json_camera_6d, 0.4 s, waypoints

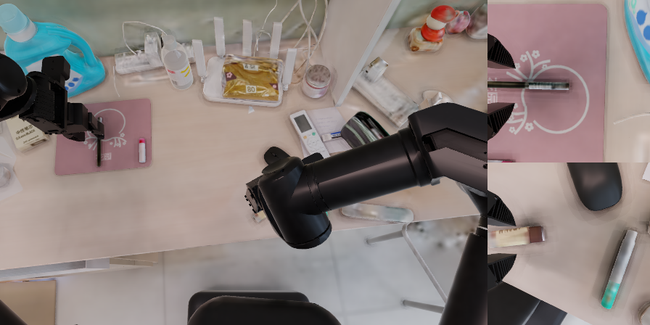R 62 116 807, 2 32 95, 50 82 -29, 32. L -404 -72 860, -1 24 97, 99 -11 3, 40. Camera 849, -1 -32 -95
{"right": {"position": [0.062, 0.116, 0.807], "rotation": [0.866, -0.477, 0.148, 0.499, 0.817, -0.290], "gripper": 0.032}, "left": {"position": [-0.404, -0.072, 0.860], "rotation": [-0.118, -0.965, 0.236, 0.993, -0.113, 0.034], "gripper": 0.040}}

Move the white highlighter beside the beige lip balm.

{"right": {"position": [0.059, 0.113, 0.803], "rotation": [0.962, 0.255, -0.094, -0.272, 0.914, -0.303], "gripper": 0.032}, "left": {"position": [-0.403, -0.072, 0.860], "rotation": [-0.118, -0.964, 0.236, 0.993, -0.113, 0.034], "gripper": 0.040}}
